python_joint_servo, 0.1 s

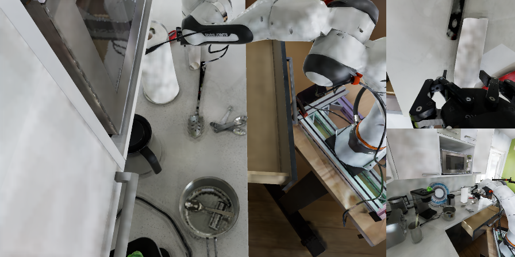R joints -35 42 -33 -84 17 125 44, 656 335 26, 14 -8 -99, 42 91 -2, 80. Camera -79 734 948, 39 -20 -90, -48 -88 -1
arm.servo_j([-0.616, 0.739, -0.581, -1.463, 0.304, 2.179, 0.774])
arm.gripper.move(0.080)

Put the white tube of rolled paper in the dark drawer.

arm.servo_j([-0.626, 0.767, -0.576, -1.444, 0.315, 2.204, 0.786])
